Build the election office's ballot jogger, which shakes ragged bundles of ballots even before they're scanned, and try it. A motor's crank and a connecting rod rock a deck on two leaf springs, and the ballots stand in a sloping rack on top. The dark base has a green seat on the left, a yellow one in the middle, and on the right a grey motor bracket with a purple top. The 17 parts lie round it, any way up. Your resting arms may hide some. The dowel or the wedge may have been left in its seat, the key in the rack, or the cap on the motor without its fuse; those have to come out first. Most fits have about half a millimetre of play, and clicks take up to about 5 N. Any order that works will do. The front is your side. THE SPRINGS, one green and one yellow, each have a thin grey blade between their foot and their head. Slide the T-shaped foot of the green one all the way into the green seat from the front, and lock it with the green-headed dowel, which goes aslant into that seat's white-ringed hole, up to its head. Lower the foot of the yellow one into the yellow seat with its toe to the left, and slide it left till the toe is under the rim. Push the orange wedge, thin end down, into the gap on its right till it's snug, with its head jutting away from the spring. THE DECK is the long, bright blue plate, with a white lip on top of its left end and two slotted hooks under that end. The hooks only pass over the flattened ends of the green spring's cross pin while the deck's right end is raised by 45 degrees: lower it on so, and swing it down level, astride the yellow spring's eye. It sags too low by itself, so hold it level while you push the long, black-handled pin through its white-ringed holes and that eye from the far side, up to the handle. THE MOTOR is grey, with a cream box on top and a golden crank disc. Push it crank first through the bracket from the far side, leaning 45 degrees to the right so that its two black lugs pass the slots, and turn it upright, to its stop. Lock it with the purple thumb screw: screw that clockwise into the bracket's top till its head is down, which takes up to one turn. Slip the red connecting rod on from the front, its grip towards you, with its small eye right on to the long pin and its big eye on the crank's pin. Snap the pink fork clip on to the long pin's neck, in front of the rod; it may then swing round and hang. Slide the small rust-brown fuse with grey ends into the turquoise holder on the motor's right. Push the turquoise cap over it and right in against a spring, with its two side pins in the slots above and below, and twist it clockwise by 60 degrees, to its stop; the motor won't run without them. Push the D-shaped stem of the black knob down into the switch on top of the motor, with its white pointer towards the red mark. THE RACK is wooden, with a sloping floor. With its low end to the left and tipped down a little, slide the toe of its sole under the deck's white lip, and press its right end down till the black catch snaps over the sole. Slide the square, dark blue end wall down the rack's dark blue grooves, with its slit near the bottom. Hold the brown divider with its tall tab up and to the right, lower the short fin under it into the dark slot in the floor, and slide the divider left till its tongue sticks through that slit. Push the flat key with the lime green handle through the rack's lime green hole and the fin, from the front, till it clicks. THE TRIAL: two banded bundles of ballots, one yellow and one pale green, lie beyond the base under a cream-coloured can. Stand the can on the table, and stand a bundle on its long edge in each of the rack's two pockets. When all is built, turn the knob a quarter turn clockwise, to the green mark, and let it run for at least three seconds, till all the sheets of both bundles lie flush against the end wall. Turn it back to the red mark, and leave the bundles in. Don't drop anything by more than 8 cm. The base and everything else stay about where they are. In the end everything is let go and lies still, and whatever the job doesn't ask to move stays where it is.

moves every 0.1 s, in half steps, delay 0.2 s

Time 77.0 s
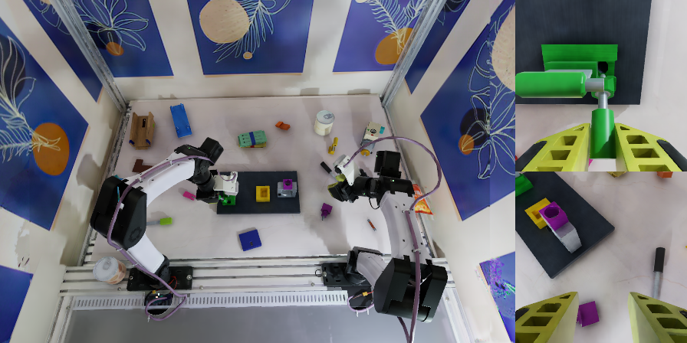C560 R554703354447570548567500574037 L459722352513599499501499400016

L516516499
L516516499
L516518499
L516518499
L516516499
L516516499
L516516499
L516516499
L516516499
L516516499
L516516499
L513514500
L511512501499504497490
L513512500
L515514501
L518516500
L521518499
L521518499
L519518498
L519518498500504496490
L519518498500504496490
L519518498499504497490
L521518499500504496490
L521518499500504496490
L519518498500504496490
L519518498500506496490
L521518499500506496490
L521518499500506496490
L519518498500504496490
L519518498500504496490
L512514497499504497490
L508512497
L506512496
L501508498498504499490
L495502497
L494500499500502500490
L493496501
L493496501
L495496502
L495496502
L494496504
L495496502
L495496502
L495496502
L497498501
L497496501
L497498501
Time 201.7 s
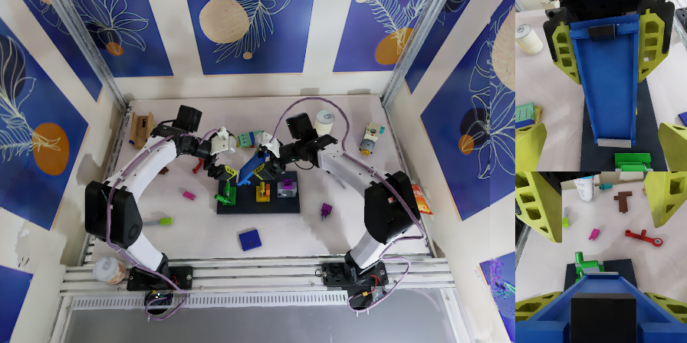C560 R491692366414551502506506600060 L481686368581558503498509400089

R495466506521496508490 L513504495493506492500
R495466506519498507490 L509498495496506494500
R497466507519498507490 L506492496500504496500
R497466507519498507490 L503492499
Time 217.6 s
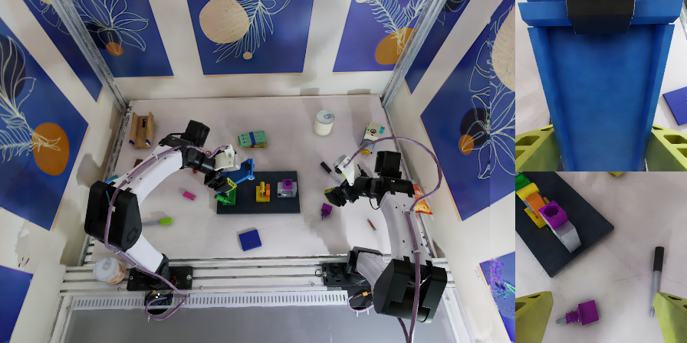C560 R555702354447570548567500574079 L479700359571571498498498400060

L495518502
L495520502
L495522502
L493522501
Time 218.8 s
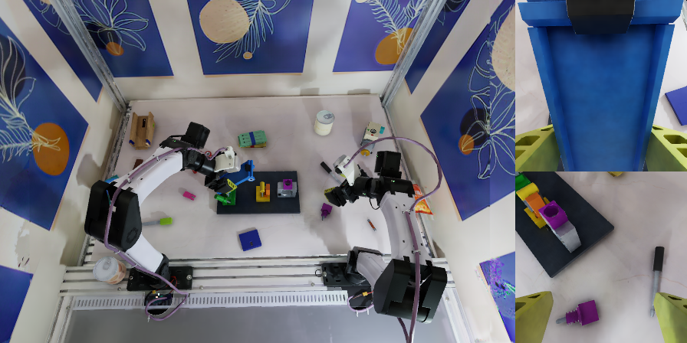C560 R555702354447570548567500574079 L479702359571571498498499400060

L497512501
L497508501
L498506499
hold
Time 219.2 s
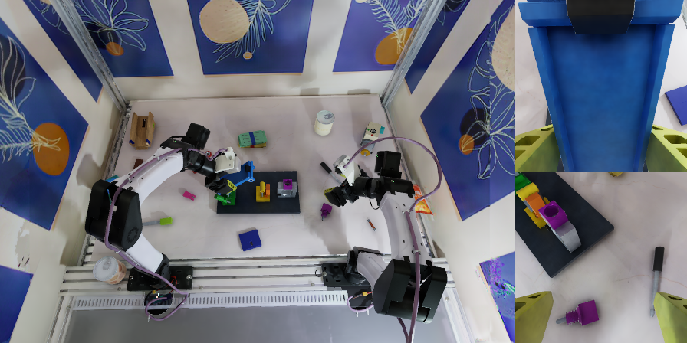C560 R555702354447570548567500574079 L478703359570571497498498400060

hold
hold
hold
L502500501
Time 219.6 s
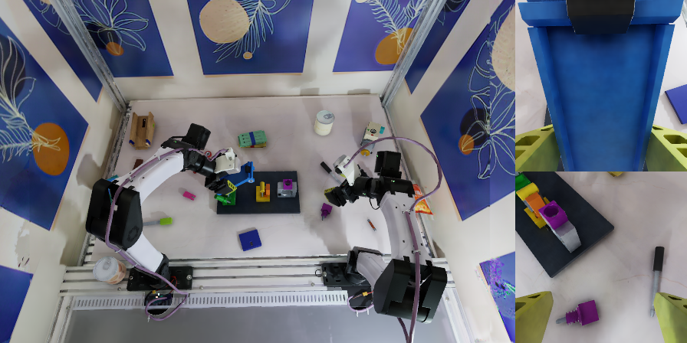C560 R555702354447570548567500574079 L478704359570571497497498400060

L504502502501500498490
L504508502
L506512501
L505512498
L505510498
L505504498
L504504497
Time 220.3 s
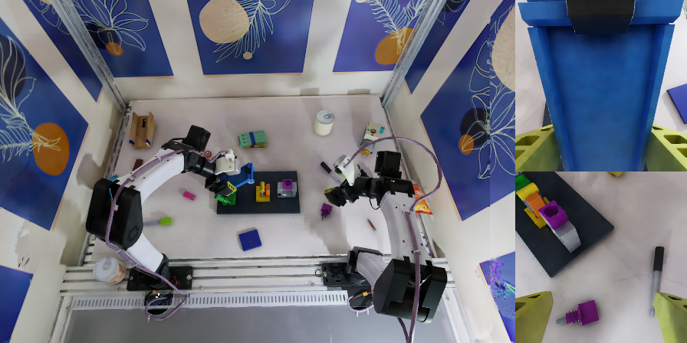C560 R555703354447570548567500574079 L478706359571571497497498400060

L503506499
L503506499
L503506499
L500506500
L500506500
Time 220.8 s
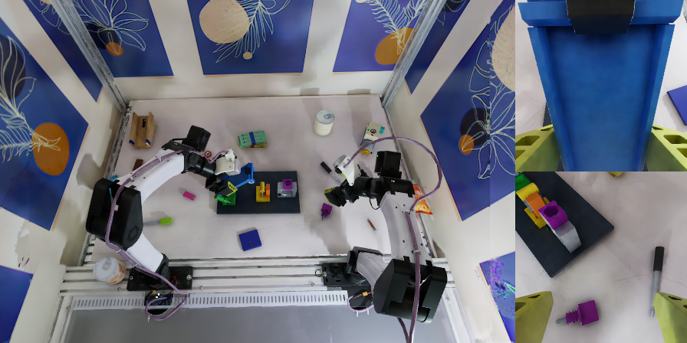C560 R555703354447570548567500574079 L479706359571570497497499400060

L497506501
L497506501
L497506501
L497506501
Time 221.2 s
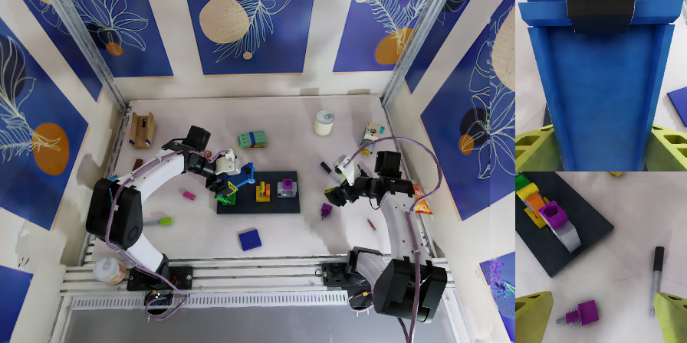C560 R555703354447570548567500574079 L479705359572569497497498400060

L498506499
L497506501
L492514498497498516490
L486522498496496527490
L486526498494494535490
L486528496495494539490
L486528498494494541490
L484530497493494543490
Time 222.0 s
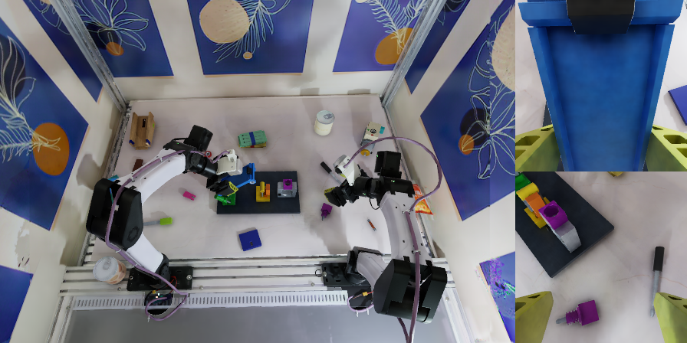C560 R555703354447570548567500574079 L479706359568573498498499400060

L486532498493494552490
L485534495493494561490
L485536495493496565490
L483536494494496568490
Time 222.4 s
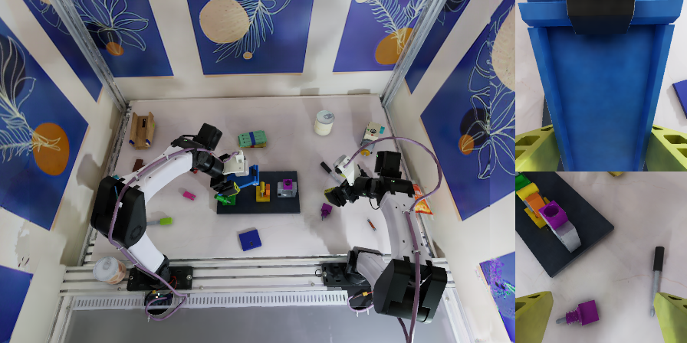C560 R555703354447570548567500574079 L481708359556583499499499400060

L483534494496496564490
L485530495498498561490
L486526496496498551490
L488522497495498542490
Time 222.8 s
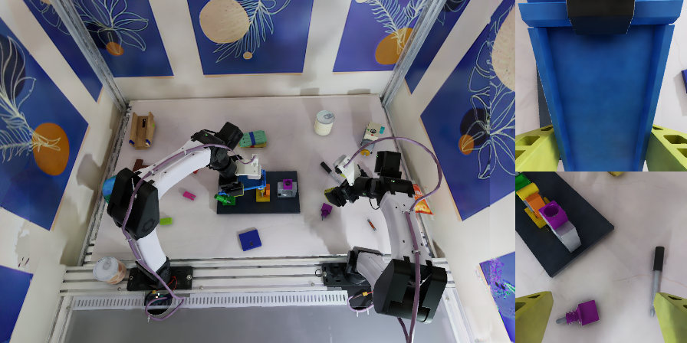C560 R555703354447570548567500574079 L483711359531595499499499400060

L487516498497498530490
L490514498497498525490
L492512498497500521490
L496512500496500522490
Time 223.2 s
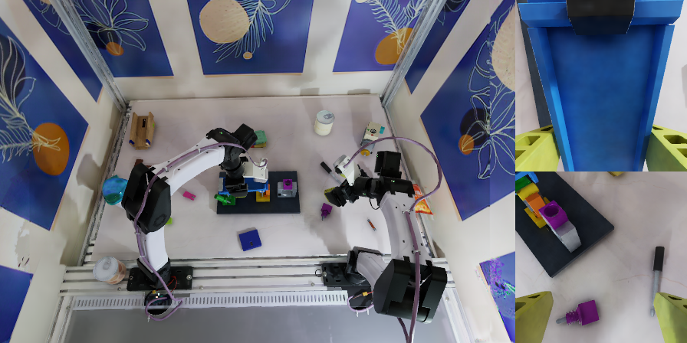C560 R555703354447570548567500574079 L483713359515599499500499400060

L495512497496500522490
L495512497496500522490
L496512498497500521490
L500510500497500516490
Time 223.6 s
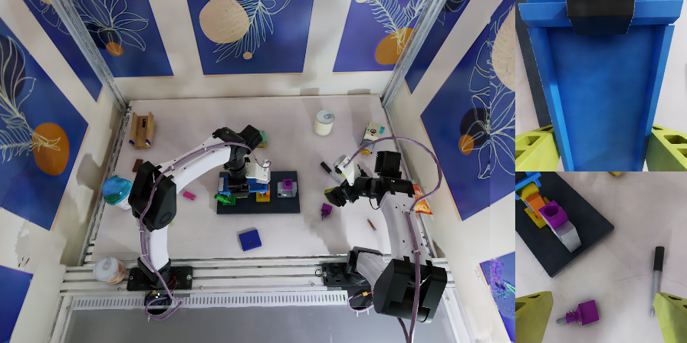C560 R555703354447570548567500574079 L483714359508600499500499400060

L502510501498500513490
L502508501498500510490
L502506501498500508490
L502506501497500505490
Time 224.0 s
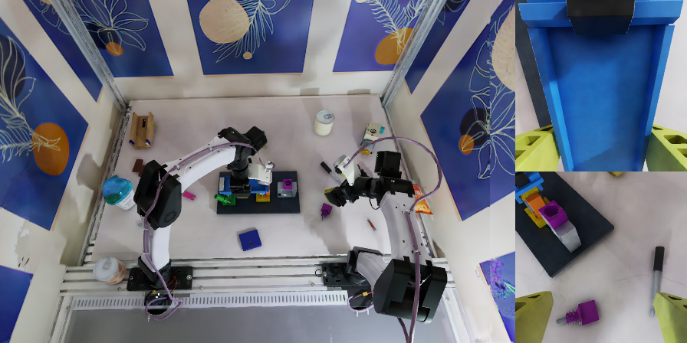C560 R555703354447570548567500574079 L483715359502600499500499400060

L502504501
L502504501
L502504501
L503504499
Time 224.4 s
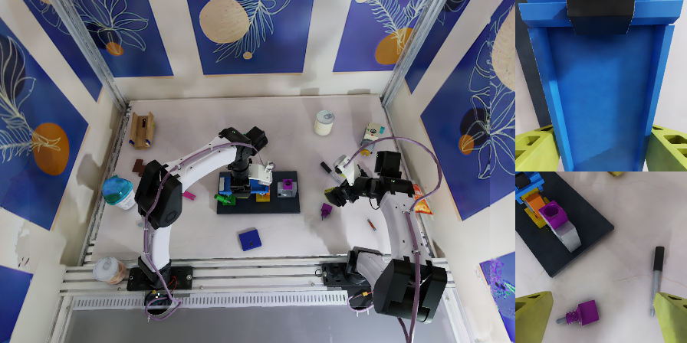C560 R555703354447570548567500574079 L483715359501600499500499400060

hold
hold
hold
hold
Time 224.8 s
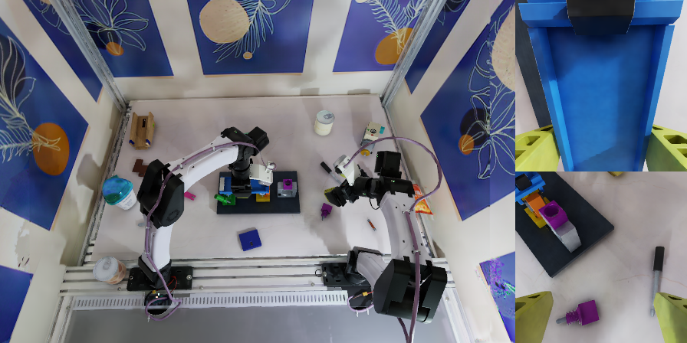C560 R555703354447570548567500574079 L483716359500600498500498400060

hold
R505506504491506496473
R507514508484510492473
R512520521471516486485
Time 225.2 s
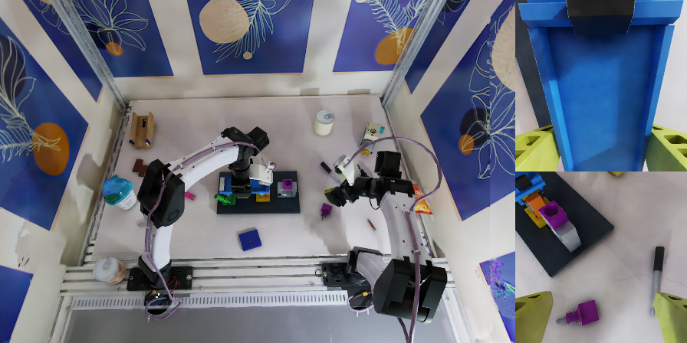C560 R555703354447570548567500574073 L483716359499600498500498400060

R515518534466518479500
R519512549463520471500
R522512552463520467500
R522514552462520464500
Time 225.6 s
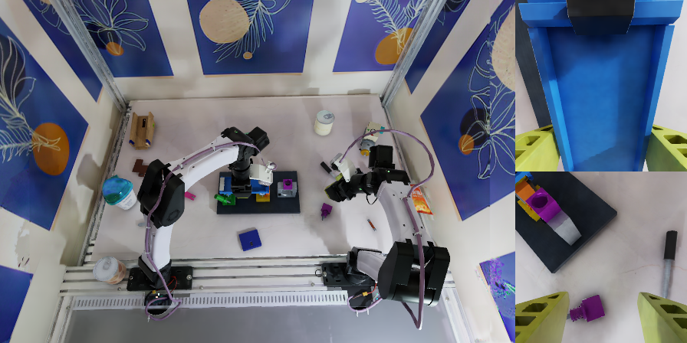C560 R554707356451579537570510570052 L483716359499600498500498400060

R523516549461520461500
R524516547462518458500
R525516545462516453500
R526516543464514450500
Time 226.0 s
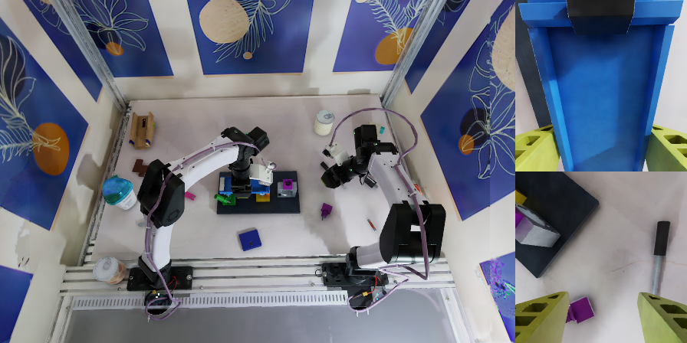C560 R555710365465591522576514563052 L483716359499600498500498400060

R527516542465514448500
R530514539466512446500
R531514537468510442500
R530512543472508442500
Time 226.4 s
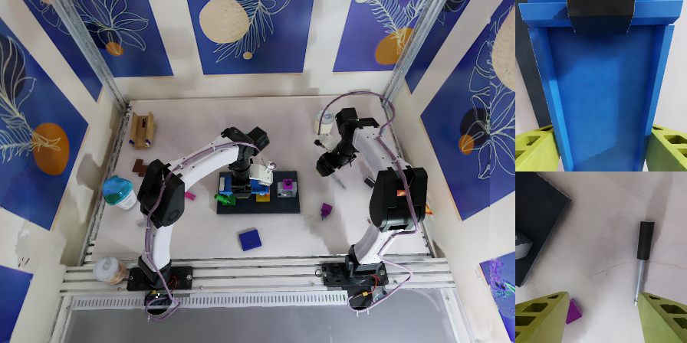C560 R556714374484598507581509557052 L483716359499600498500498400060

R528512544475504441500
R525514541482502449500
R523516531488500456500
R522514519490500464500
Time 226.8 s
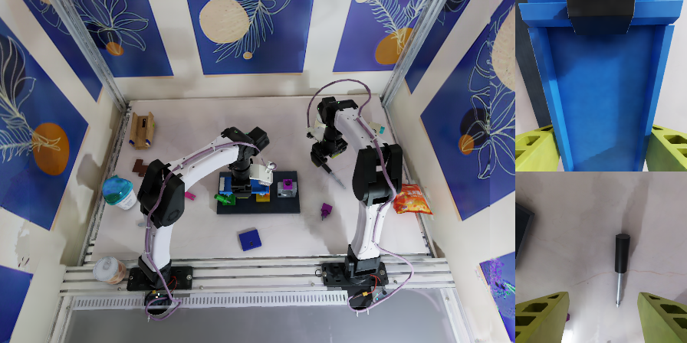C560 R556718385505600495584499554052 L483716359499600498500498400060

R519506511493498472500
R518508509497498479500
R516512503497498483500
R515516505498498486500
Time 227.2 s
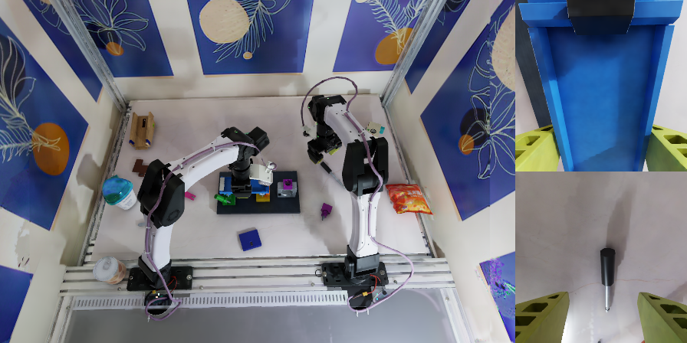C560 R556721389515599492584492554052 L483716359499600498500498400060

R513520506498498486500
R512520508500496487500
R515520505500498487500
R517522501499498488500
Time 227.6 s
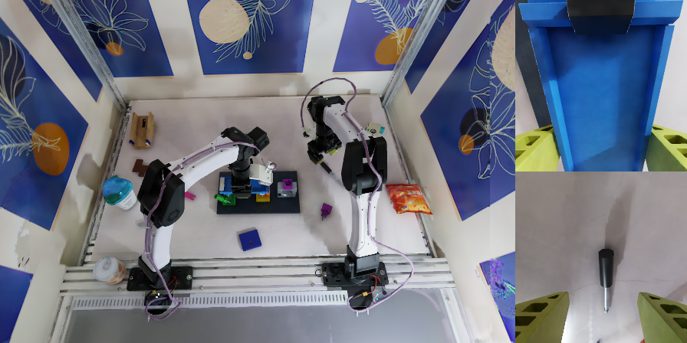C560 R557722389516598491584491554052 L483716359499600498500498400060

R519524498497498488500
R518520500497498488500
R516516503499498488500
R517514506499498488500
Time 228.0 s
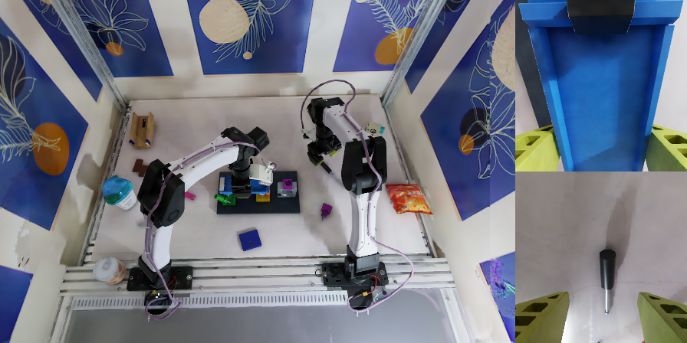C560 R557723388517598490583491554052 L483716359499600498500498400060

R517514506499498488500
R517514506499498488500
R517514506499498488500
R514510504501498489500
R511504505502498492500
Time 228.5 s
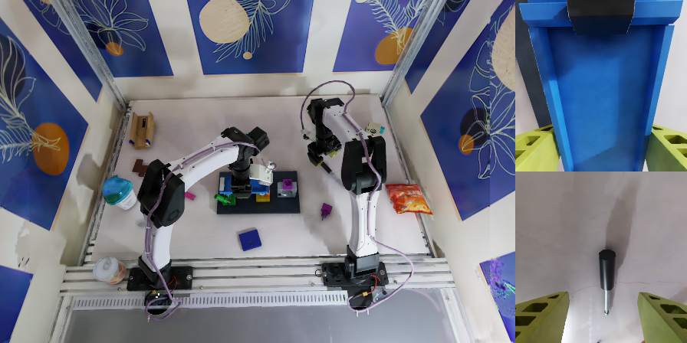C560 R557724388518598489583491555052 L483716359499600498500498400060

R507500503
hold
hold
hold
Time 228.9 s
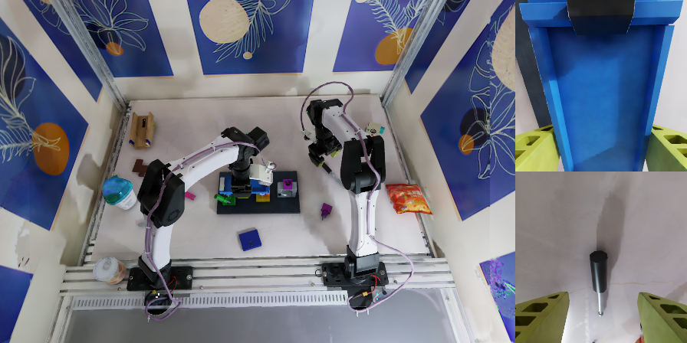C560 R559725389522597490582487555052 L483716359499600498500498400060

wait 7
R495504502500498504500
R492508503499498506500
R493518506500498509500
R491526505499496511500
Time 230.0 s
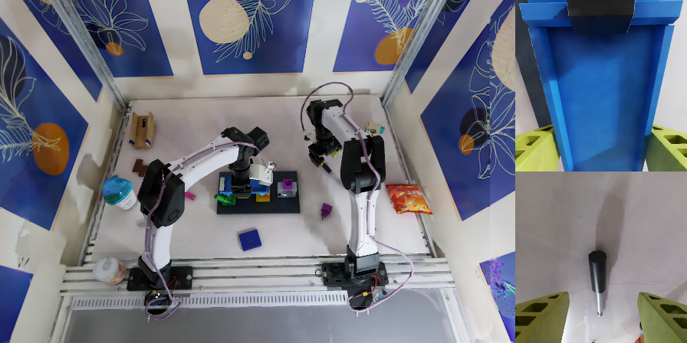C560 R559726389523597490582487555052 L483716359499600498500498400060

R496534503498496508500
R497536501498498508500
R498530504499498506500
R499526502499498506500
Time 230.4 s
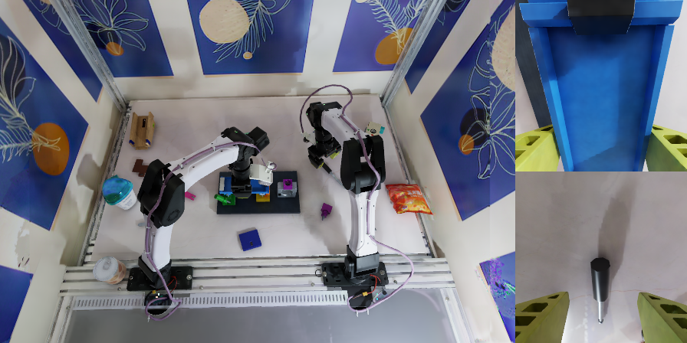C560 R559729389522597490582487556052 L483716359499600498500498400060

R501522503
R502522501
R503520499497500505500
R504518497
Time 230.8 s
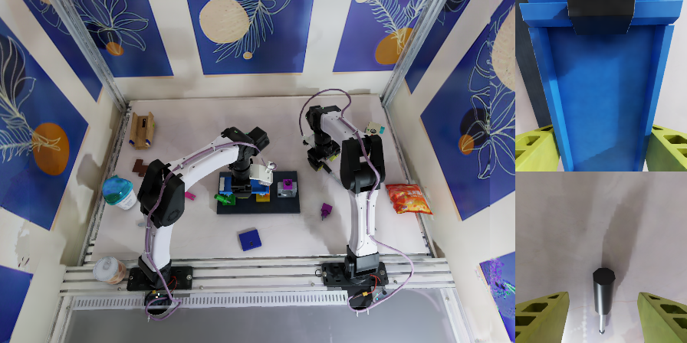C560 R559732388522597490581488557052 L483716359499600498500498400060

R504516497
R503514495496502505500
R501508498
R500506500
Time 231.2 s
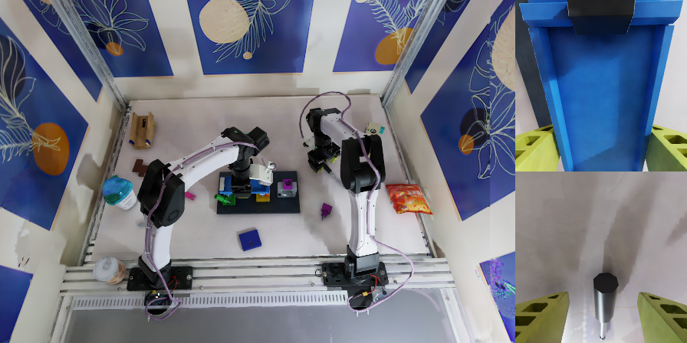C560 R560734388522597489581488557052 L483716359499600498500498400060

R500506500
R500506500
R500504500
hold
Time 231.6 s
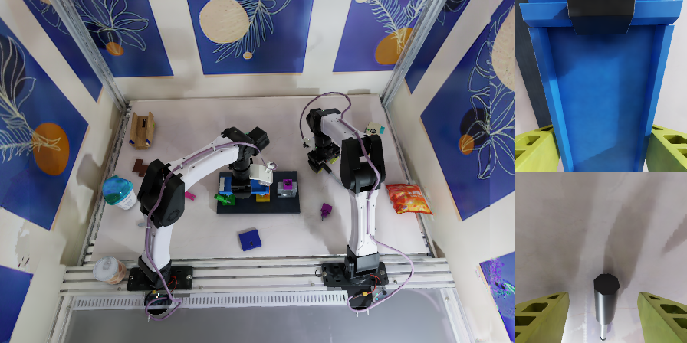C560 R560735387521597489582489557052 L483716359499600498500498400060

hold
hold
hold
R499500502500498500460
